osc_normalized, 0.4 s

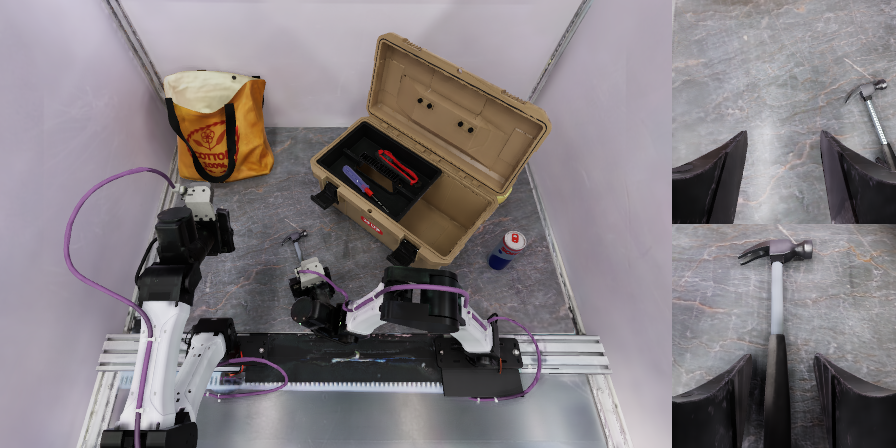R 192 115 24, 91 33 -27, 35 -94 1, 51. L 229 310 213, 84 2 -55, 2 -100 0, 56. Camera -166 9 954, 49 3 -87, 1 -100 -3

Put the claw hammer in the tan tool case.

[0.000, -0.003, -0.006, 0.000, 0.000, 0.000, -0.28, 0.000, 0.000, 0.000, 0.000, 0.000, 0.000, -0.38]
